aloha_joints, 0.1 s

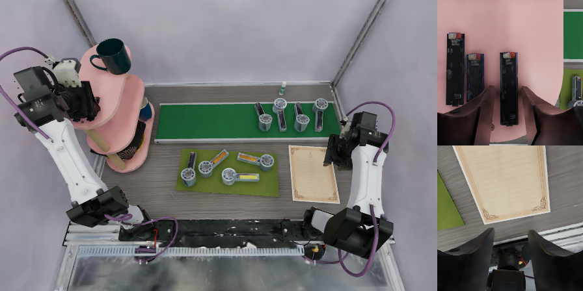R joints -22 67 66 -69 -2 -4, 197 -377 184, 32 -10 -94, -29 -96 0, 43. L joints 31 84 113 -72 24 19, 309 426 382, 79 1 -62, 1 -100 1, 33. Camera -166 16 966, 49 2 -87, 0 -100 -2
[0.545, 1.458, 1.976, -1.249, 0.414, 0.340, 0.38, -0.377, 1.165, 1.143, -1.209, -0.029, -0.064, 0.49]

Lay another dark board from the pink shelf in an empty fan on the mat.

[0.542, 1.463, 1.975, -1.260, 0.407, 0.343, 0.10, -0.377, 1.165, 1.143, -1.209, -0.029, -0.064, 0.50]
